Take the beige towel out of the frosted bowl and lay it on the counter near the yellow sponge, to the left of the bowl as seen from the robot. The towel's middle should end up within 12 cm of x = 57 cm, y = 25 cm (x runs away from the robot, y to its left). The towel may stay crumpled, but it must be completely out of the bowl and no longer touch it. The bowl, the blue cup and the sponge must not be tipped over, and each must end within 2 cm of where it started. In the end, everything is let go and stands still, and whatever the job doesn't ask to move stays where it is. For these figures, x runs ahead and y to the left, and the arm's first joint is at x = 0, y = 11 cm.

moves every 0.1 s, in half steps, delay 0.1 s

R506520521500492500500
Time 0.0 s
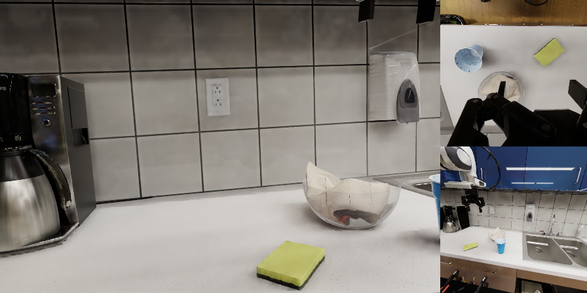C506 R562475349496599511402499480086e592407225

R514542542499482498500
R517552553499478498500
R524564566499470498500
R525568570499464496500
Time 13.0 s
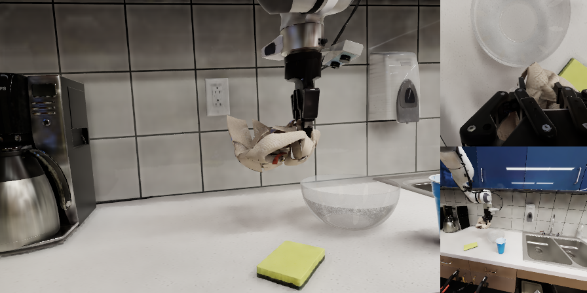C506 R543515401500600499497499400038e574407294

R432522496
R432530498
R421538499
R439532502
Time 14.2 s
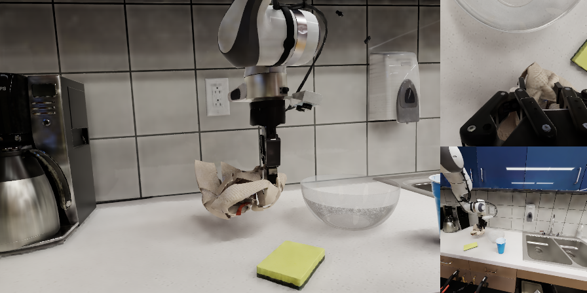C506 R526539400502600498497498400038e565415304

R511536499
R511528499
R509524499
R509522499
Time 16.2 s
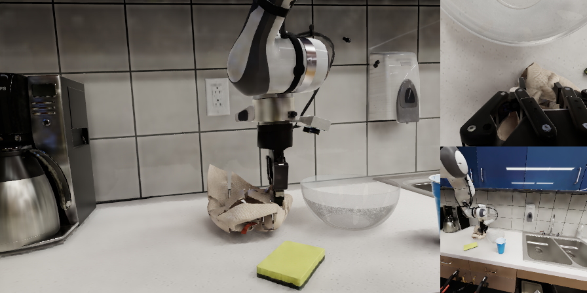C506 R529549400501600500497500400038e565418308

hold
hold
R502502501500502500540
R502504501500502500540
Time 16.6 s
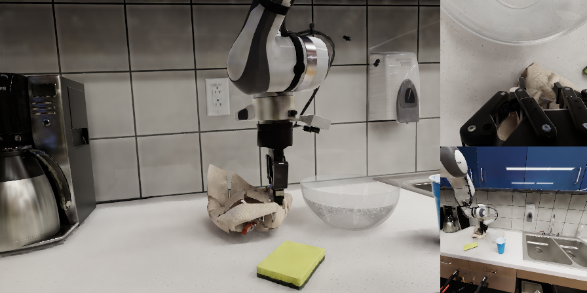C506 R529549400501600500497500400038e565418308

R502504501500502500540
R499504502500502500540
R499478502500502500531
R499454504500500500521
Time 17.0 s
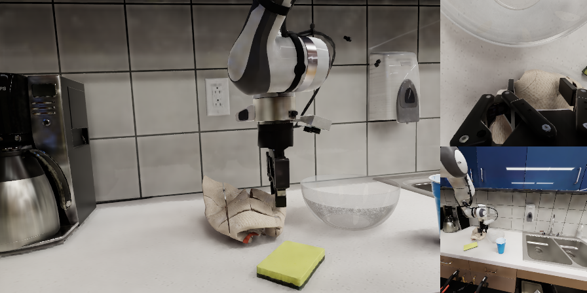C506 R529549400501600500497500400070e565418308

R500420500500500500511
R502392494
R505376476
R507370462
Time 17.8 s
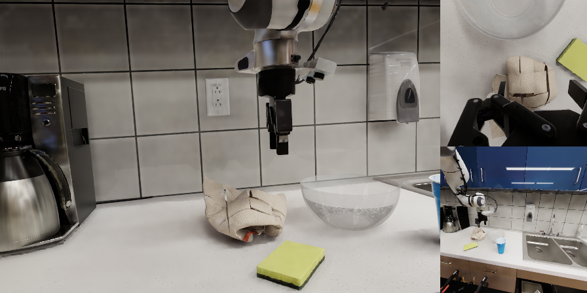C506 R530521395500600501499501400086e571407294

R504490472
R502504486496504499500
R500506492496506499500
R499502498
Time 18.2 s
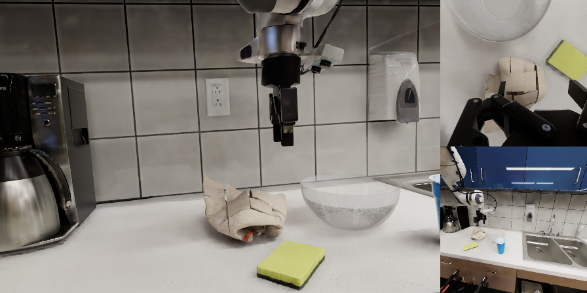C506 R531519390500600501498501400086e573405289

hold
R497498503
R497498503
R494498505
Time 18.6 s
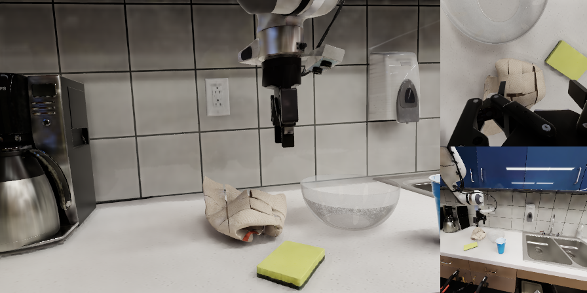C506 R531519390500600500496500400086e573405289

R496498505
R496498505
R497500503
R499502504
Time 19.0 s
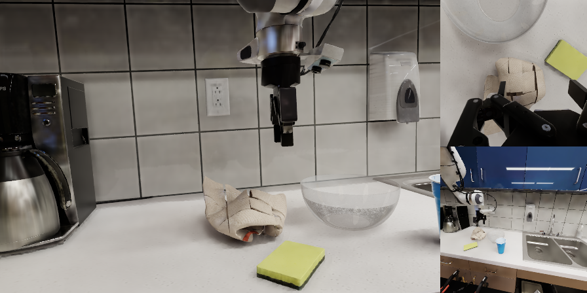C506 R531518390500600500496500400086e573405289

hold
hold
hold
hold
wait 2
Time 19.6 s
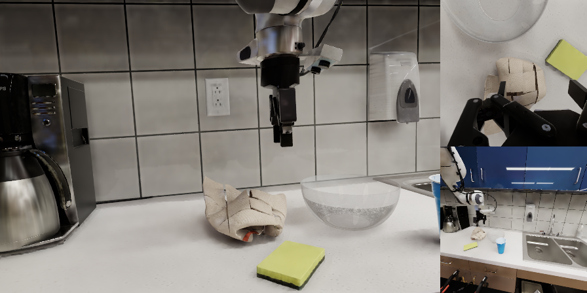C506 R531519390500600500496500400086e573405289

hold
hold
hold
hold
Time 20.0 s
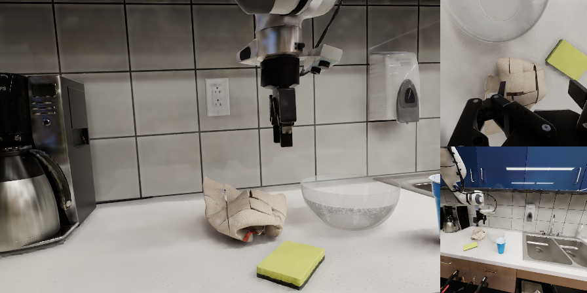C506 R531519390500600500496500400086e573405289

hold
hold
hold
hold
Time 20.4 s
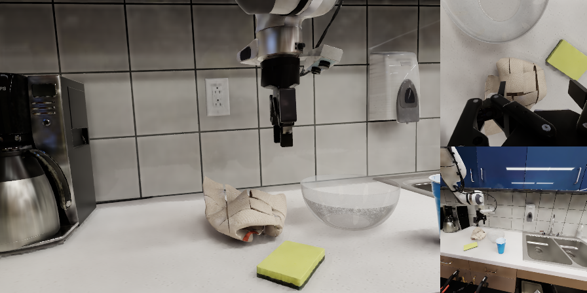C506 R531519390500600500496500400086e573405289

done
